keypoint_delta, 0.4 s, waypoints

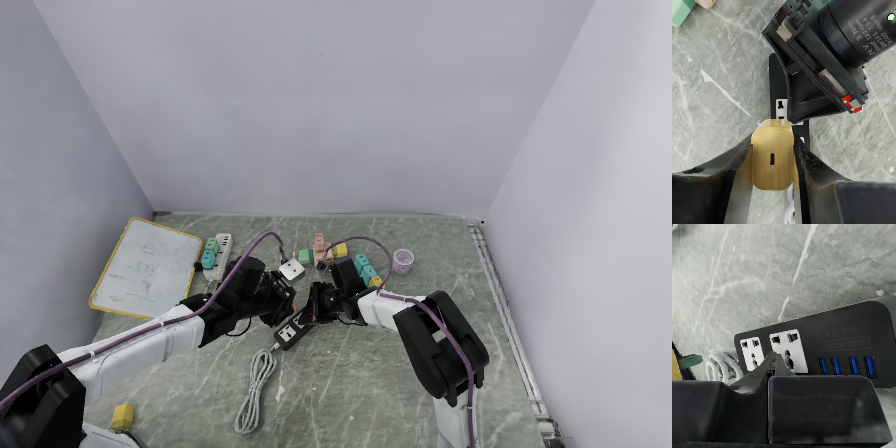R -81 818 402, -77 60 22, 64 70 32, 0. L -111 735 396, 57 63 52, 67 1 -74, 28. Camera 864, 1 74 67, 100 -1 0

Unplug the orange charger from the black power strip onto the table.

R504499492507512498509511496 L424445446423554495452559443
